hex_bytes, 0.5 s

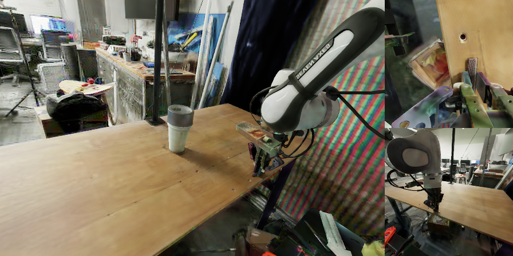R 276 398 514, 0 100 0, -50 0 87, 11. Camera 411, 5 45 89, 99 -11 0

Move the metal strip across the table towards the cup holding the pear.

80B9006E17F77FD6F6FFC
